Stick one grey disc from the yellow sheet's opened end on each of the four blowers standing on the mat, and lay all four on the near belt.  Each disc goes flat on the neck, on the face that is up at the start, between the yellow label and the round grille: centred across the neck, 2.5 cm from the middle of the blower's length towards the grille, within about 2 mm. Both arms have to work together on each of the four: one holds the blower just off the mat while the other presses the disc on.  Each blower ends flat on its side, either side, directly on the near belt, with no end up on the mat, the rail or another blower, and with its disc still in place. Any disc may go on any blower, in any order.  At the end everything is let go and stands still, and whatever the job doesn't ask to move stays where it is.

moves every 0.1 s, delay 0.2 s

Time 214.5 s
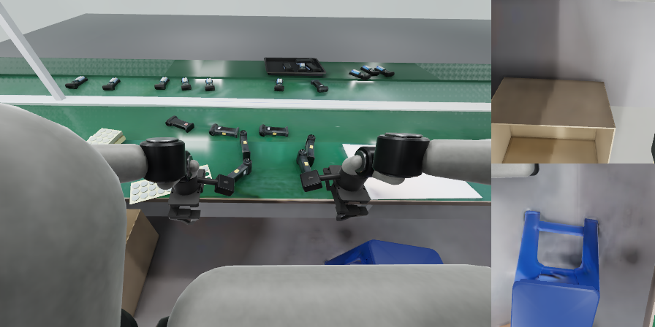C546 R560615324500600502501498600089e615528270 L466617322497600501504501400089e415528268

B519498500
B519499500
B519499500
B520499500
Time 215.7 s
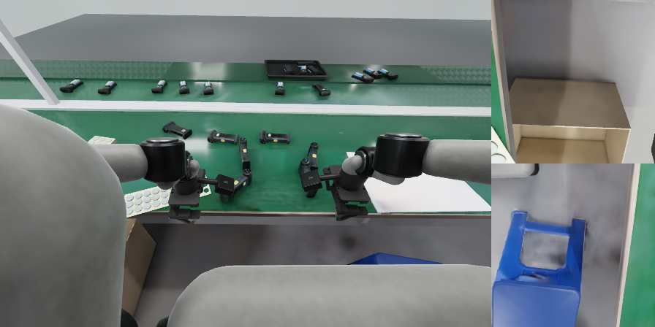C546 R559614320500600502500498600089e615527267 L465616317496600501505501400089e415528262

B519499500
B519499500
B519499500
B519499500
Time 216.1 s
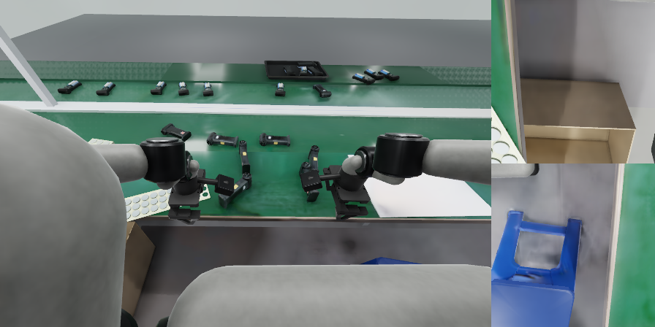C546 R561614327500600502502498600089e615527273 L466616325497600501503501400089e415528271

B519499500
B519499500
B519499500
B519499500
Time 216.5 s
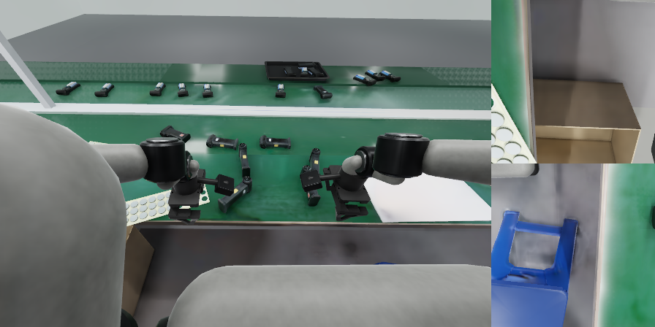C547 R560614324500600502501498600089e615527270 L466616322497600501504501400089e415528267

B519498500
B519498500
B519498500
B520499500
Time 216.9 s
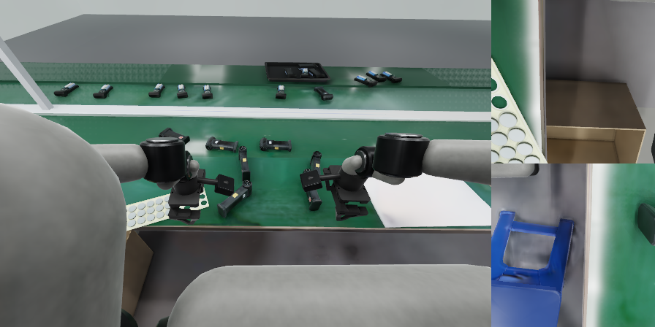C546 R559613321500600502502498600089e614526267 L465615320497600501503501400089e413526266

B520499500
B520499500
B519499500
B519499500
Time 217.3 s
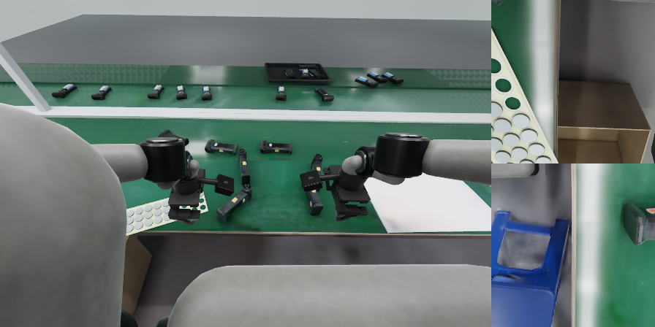C545 R561614324500600502502498600089e615528270 L466617323497600501503501400089e415528269

B519499500
B519499500
B519499500
B519498500
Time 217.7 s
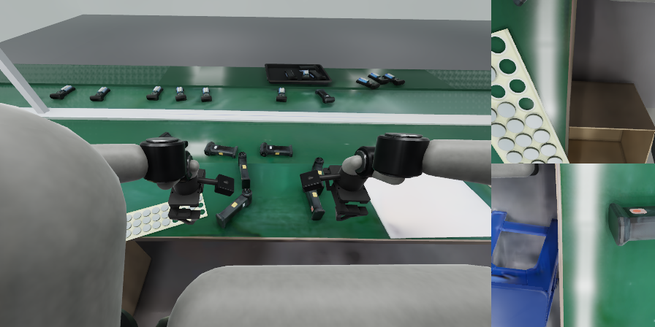C547 R564615323500600502503498600089e619529268 L470618322497600501503501400089e418529268

B519498500
B519498500
B519499500
B519499500
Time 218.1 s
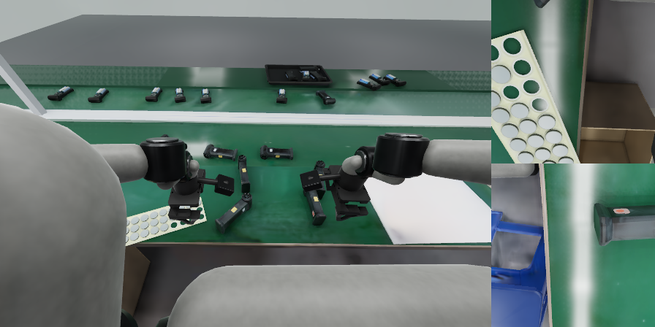C546 R559614323500600502503498600089e613527268 L465616323497600501502501400089e413527269

B519499500
B519499500
B519499500
B519499500
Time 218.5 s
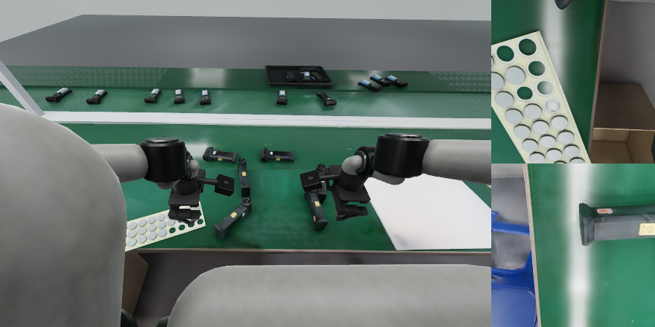C546 R559614325500600502501498600089e613528271 L464617323497600501504501400089e413528269

B519499500
B519499500
B519498500
B520498500
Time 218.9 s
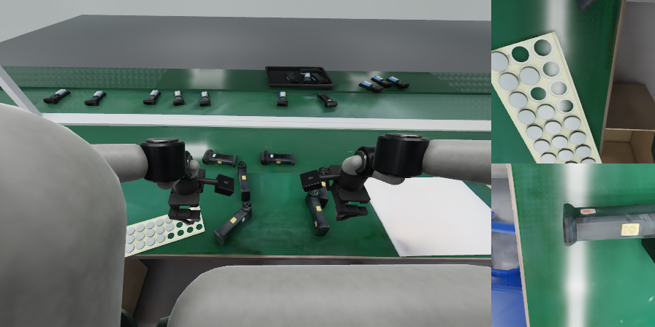C546 R559614324500600502502498600089e614528270 L465617322497600501504501400089e414528268

B520498500
B520499500
B519499500
B519499500
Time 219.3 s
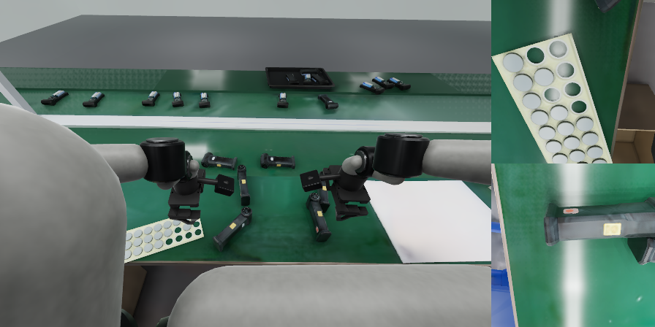C546 R558616319500600502502498600089e613529265 L464618317497600501504501400089e413529263

B519499500
B519499500
B519499500
B519499500
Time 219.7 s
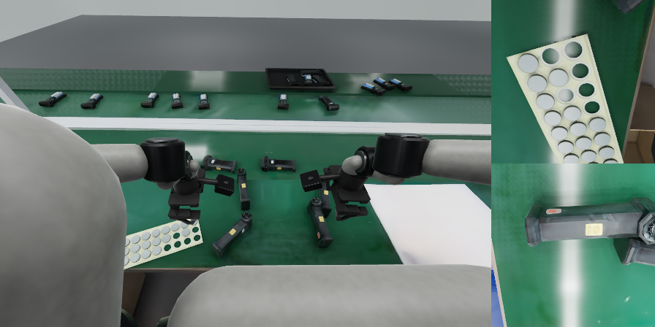C546 R561615323500600502502498600089e616528269 L467617322497600501503501400089e416529267

B519499500
B519498500
B519498500
B519498500
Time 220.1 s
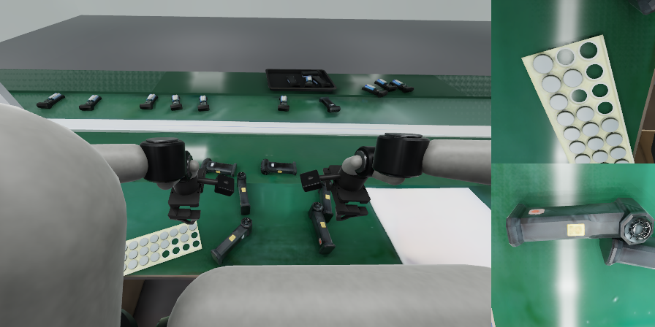C546 R560615322500600502502498600089e615529268 L466618320497600501503501400089e414529266

B519499500
B519499500
B519499500
B519499500
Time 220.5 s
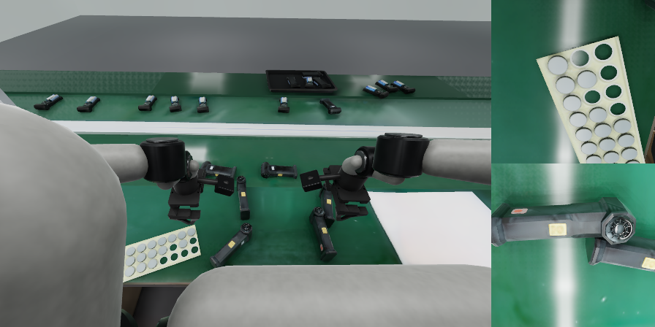C546 R563614324500600502502498600089e617527270 L468616323497600501503501400089e417527268

B519499500
B519499500
B519499500
B520499500
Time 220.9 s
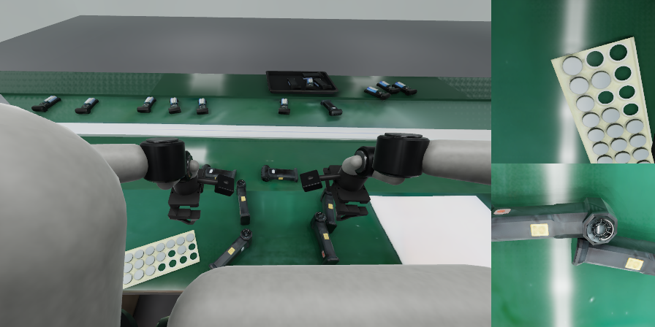C546 R565615325500600502501498600089e620528271 L471617322497600501504501400089e420529268

B520498500
B515499500
B509499500
hold
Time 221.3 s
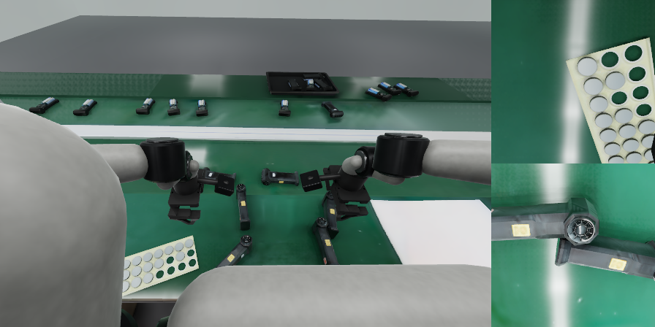C546 R563614326500600502500498600089e619528272 L469616323496600501505501400089e418528267

hold
hold
hold
R500500499501497499465 L498506499500498500460
R500500497501494499465 L496511497500497500460
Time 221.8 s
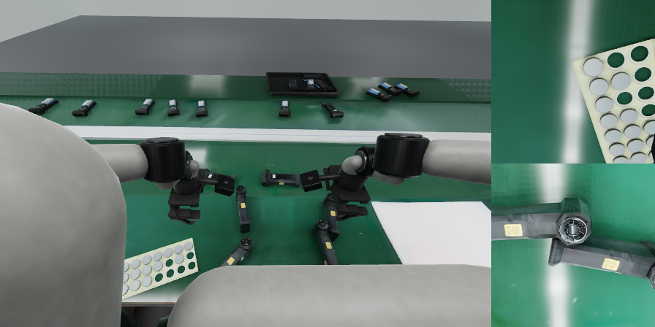C546 R560612325500600502501498600089e615525271 L465614323497600501504501400089e414526268

R500501493502486497479 L490526492499493499468
R502501491504480495500 L486536490499489499488
R502505487505475495500e496479487 L481549485498485499500e498521500
R503507487506472494500e495478486 L479554482498484499500e498523499
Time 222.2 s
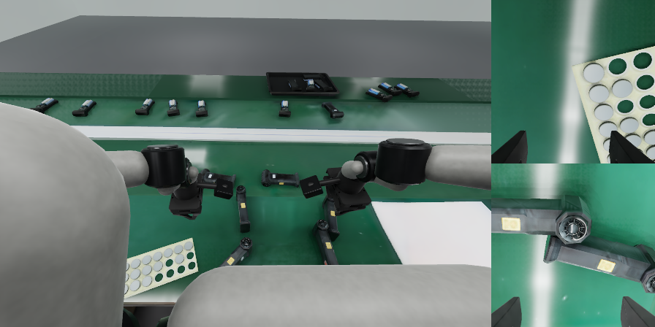C546 R560613324503600505487495599052e614523270 L464620322498600502509502400043e414529268

R506507492508471493500 L482552486499486499500
R504506496509471493500 L491549485498490497500
R505511489507472493500 L496540492499494498500
R504513488506472493500 L498535494499496499500
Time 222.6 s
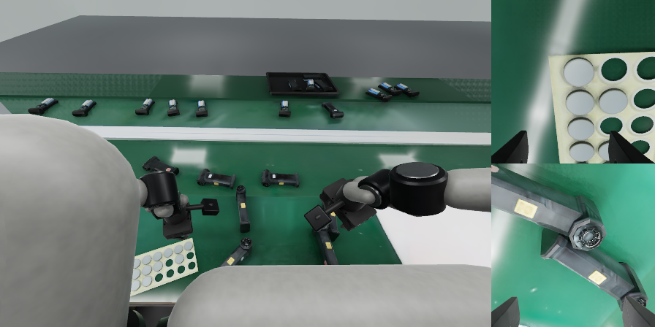C546 R560617317507598517444490582053e613517264 L454642316498600500531501405042e413539268

R504512489506471494500 L503523498
R504512489506471494500e496492496 L504515499
R504513488507472493500e496493498 L503507501
R502512491508470493500 L502502502
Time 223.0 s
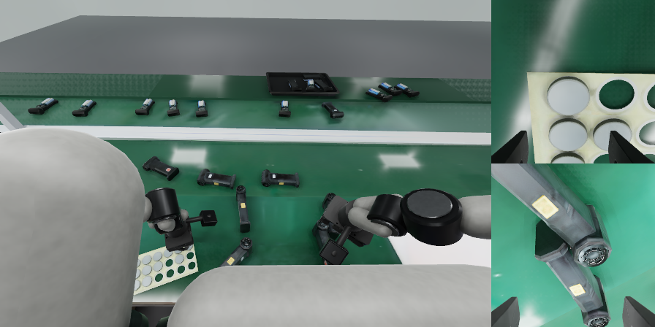C546 R561622312507596527418491556053e613515261 L453652314499600499535499406042e413546268

R498511492506471494500 L502501502
R501512489505474494500 L502501502
R500509492504478496500e503505496 L501500502
R500508492503482497500e505507493 L502500501
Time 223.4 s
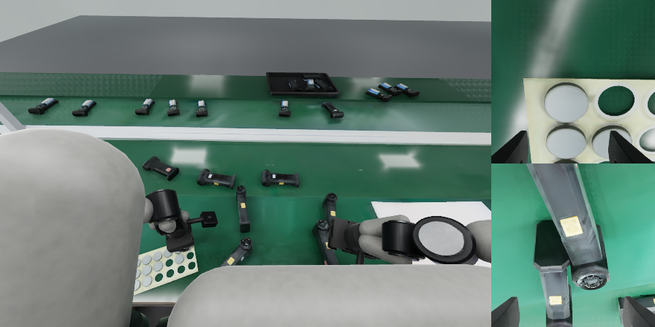C546 R563628307503592539401496515053e612514260 L453653314499600499535499406042e414547268

R502506494502490498500
R500505492500493498500
R500503495500496499500
R501502497
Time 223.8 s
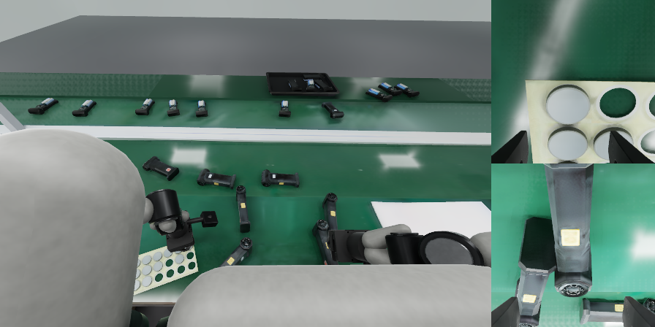C546 R562629306499590543400500498053e613515259 L454653314499600499535499406042e414547268

hold
hold
hold
hold
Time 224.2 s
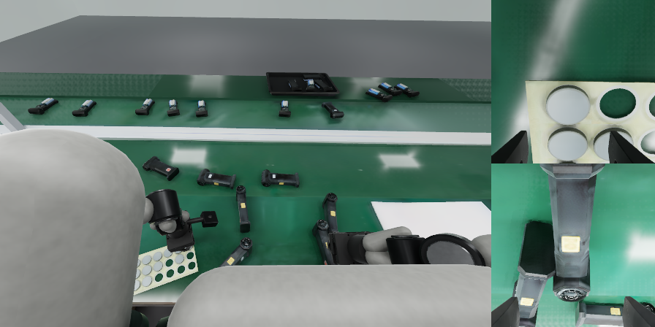C546 R562630305498590543400500495053e613515259 L454653314499600499535500406042e414547269

L501506501
L502511502
L503513501
L502512500
L501510501
L499509501
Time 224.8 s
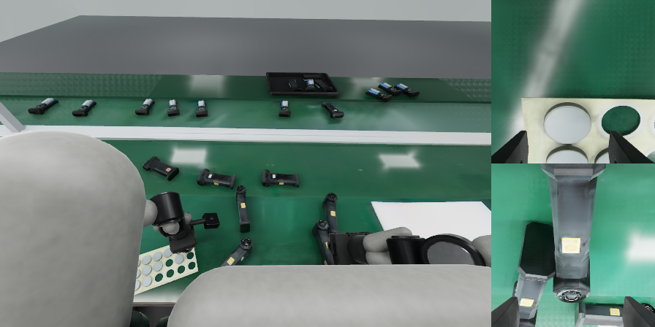C546 R562630305498590543400500495053e613515259 L455656315500600499535499406042e415550269

L500505501
hold
hold
hold
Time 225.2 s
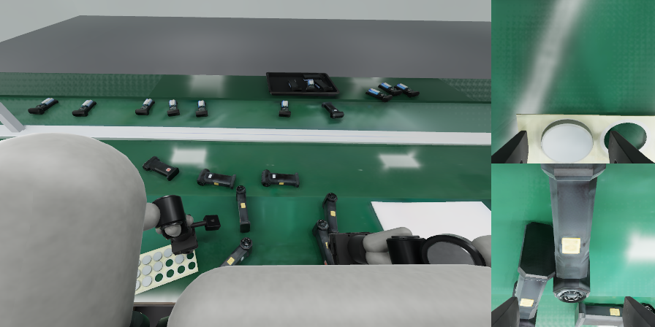C546 R562630305498590543400500495053e613515259 L455659315500600499535499406042e415552270

hold
R500507500 L499500500500500500495
R500513500 L499500500500500500495
R498525500 L499500500500500500492
R496533501e504532519 L499500500500500500492
R496534501e504535516 L499500500500500500492
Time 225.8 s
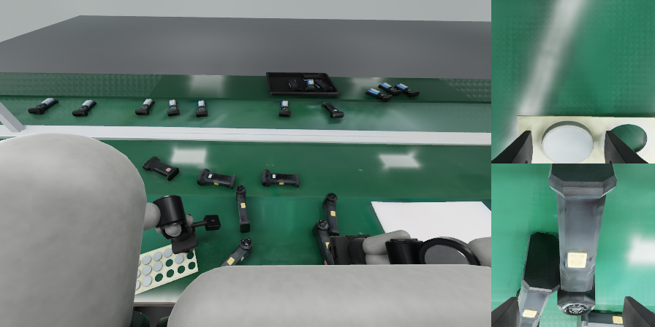C546 R563634304498591542400501495053e613518262 L455659315500600499535499406037e415552270

R498531499 L499500500500500500492
R499523497 L499500500500500500492
R498514503 L499500500500500500492
R497504506 L499496499500500500492
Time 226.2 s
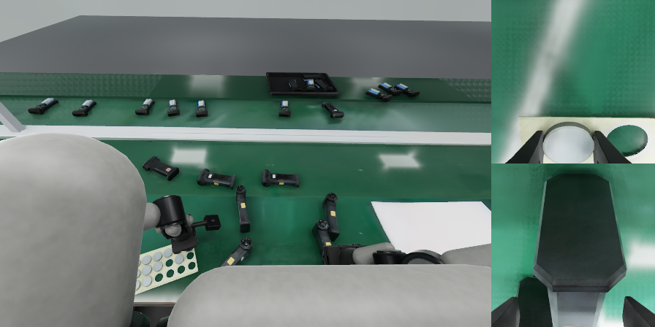C546 R563647303498591541400500494053e614528268 L455659315500600499535499406026e415552270

R499500507 L499492499500500500495
R499499505 L499486498500500500506
R499499505e503504496 L498482498
R499499505e503504495 L498482498
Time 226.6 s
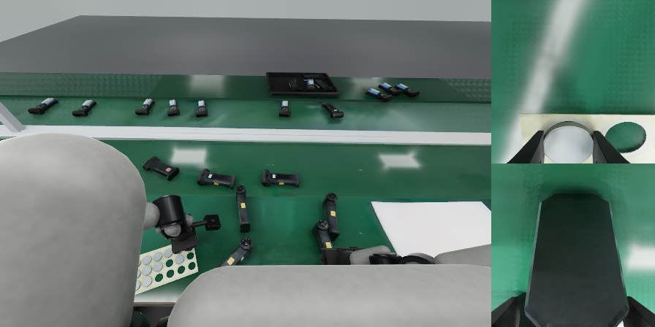C546 R563649303498591541400500494053e613531269 L456658315500600500534500406025e415551269

L497486497
R502501496 L498493495
L499497496
L499500495
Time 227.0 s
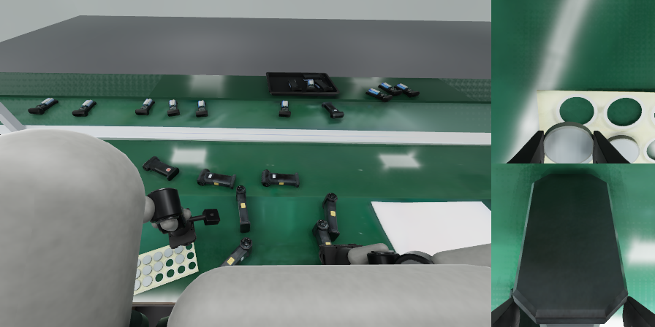C546 R562649305498590543400500495053e614532269 L455651316500600502534502406025e414547269

L500500495
L500500495
R499499502 L500500495
R499499502 L500500497
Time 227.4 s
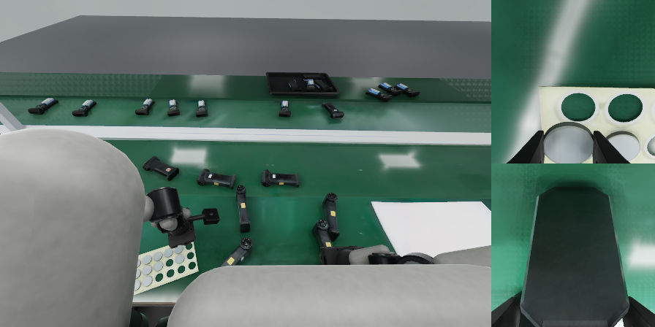C546 R563649304498591542400500495053e614532268 L455651316500600502534501406025e414547269

hold
hold
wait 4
R500500500500500500460 L500494500
R500500500500500500460 L500488501
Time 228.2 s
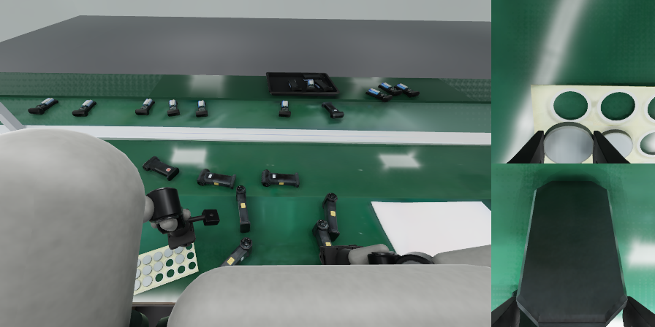C546 R562649305498591542400500495053e614532268 L455651315500600500534500406025e414546268

R500500500500500500460 L504483514
R500500500500500500473 L508482524
R500500500500500500473 L517483540
R500500500500500500473 L526484554
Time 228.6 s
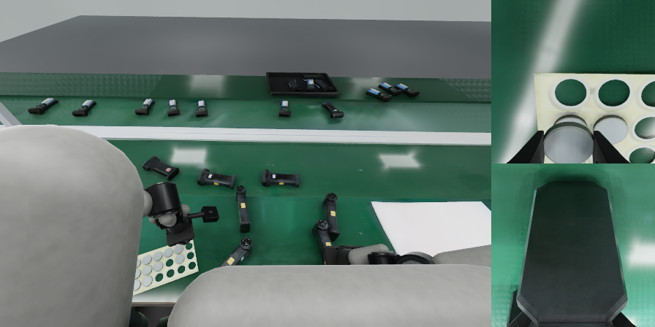C546 R562649305498591542400500495028e614532268 L455646317499600498535499406025e415545271

L529483561502500500500
L531482561
R500494500 L531482561
R500488500 L531483561503500499500
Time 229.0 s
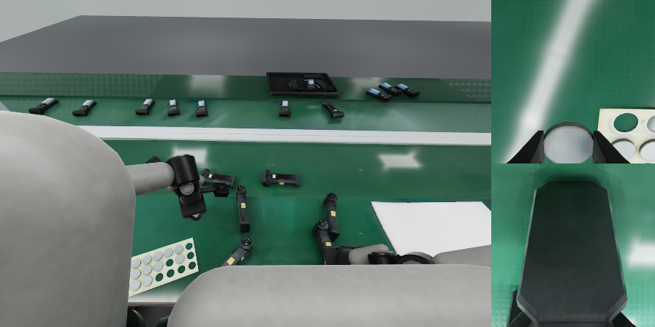C546 R562649305498591542400500495028e614532268 L462641335499600497536498407025e421547281

R498477504500502500490 L531482561
R497469507500504500490 L532482560
R485476517500512500490 L535482558
R477487526501519500490 L537482557
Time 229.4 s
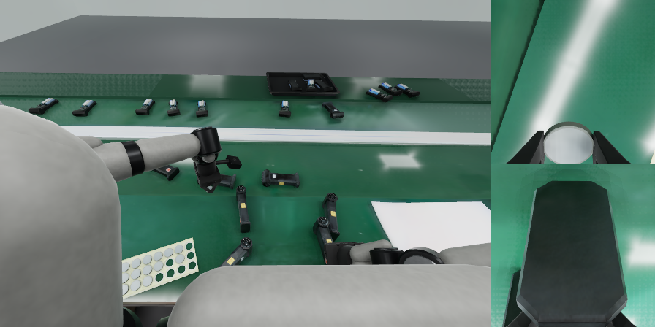C546 R561641306498591542400500497028e614530267 L472635360498600498538499408025e436548296

R462495538502524501490 L546484547501501499500
R451498541501526502490 L553487538
R447501541500527502490 L562492521501502498500
R448502540499528503490 L565495509501503498500
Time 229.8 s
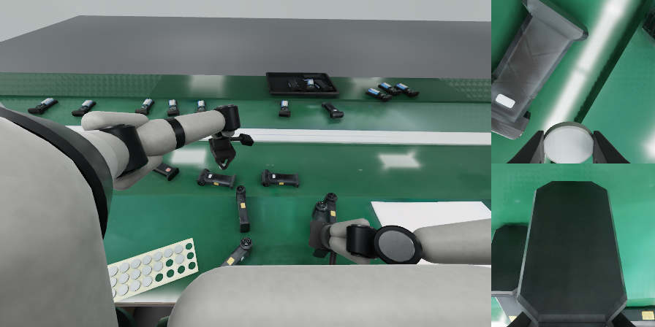C546 R553637317513590542403502525028e612534273 L482630378498600499540500408025e452547306

R451503539499529502490 L561499497
R450502540500528502490 L556501490
R451502536500525502490 L549502481
R453501533500523502490e441519534 L544504474
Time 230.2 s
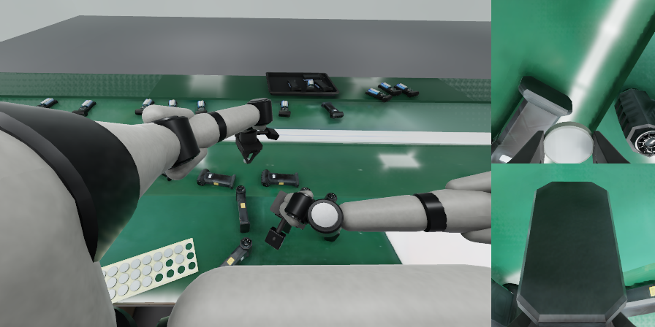C546 R536638334528590534421501562028e598554290 L504628381499600499538500407025e470548310

R465508523500517502490e450508526 L536505468
R473511519501511502490 L529505464
R485513508501505501490 L522505462
R495513502 L515506462
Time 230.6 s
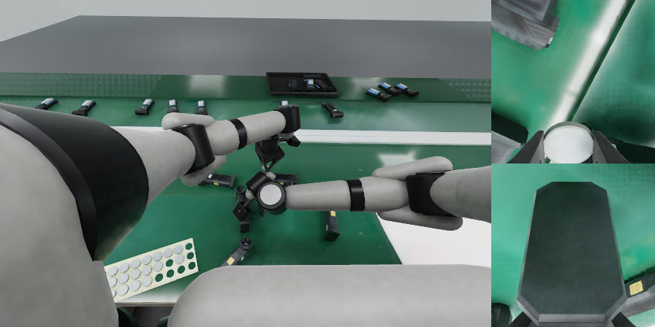C546 R521640346535590524442501582028e579563300 L521628371500600500538500407025e475551310

R497506500e491491507 L509510468
R498502501e491485509 L510512474
R497496505 L508511486
R496495506 L506511495
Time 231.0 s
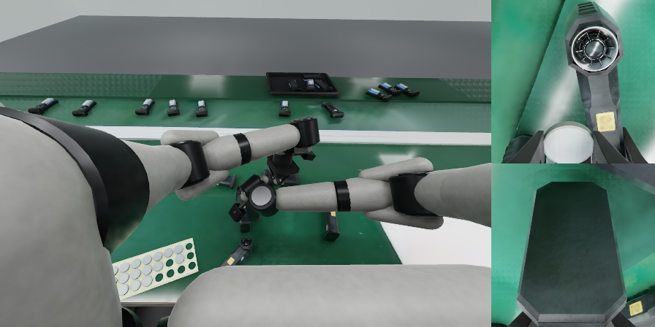C546 R519645346536591522445502583028e574564301 L528629357500600500537500407025e472557308

R498498503 L503506501
R499499503e497494503 L503502502
R499499502e497494503 L504500502
R500498502 L503500503
